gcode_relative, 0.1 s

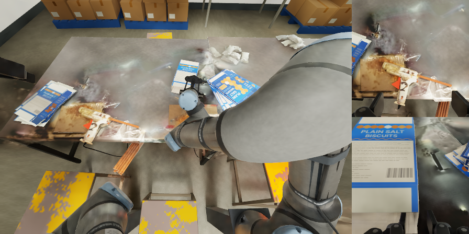R 678 -124 30, 72 -20 -66, -27 -96 1, 31. L 374 364 430, 50 1 -87, 0 -100 -2, 87. Camera 132 -2 655, 51 -2 -86, -2 -100 1

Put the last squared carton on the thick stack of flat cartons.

T1 G91 G1 X0.0 Y-0.2 Z11.8 A0.0 B0.0 C0.0 S31.2
T2 G91 G1 X0.0 Y0.0 Z0.0 A0.0 B0.0 C0.0 S87.1
